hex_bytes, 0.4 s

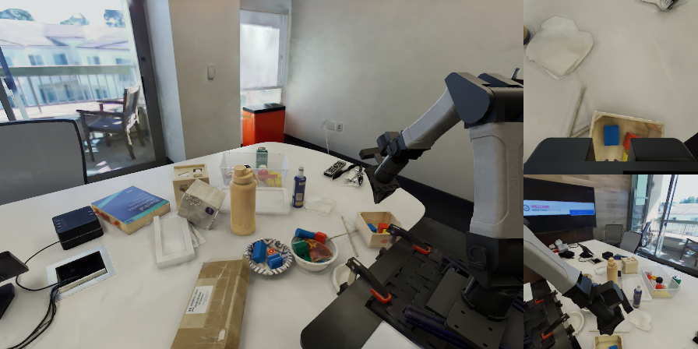R 414 474 741, -3 87 49, 97 -9 22, 6. Camera 621, 1 46 89, 100 -3 0

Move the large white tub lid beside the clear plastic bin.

44741965642667767CCB8
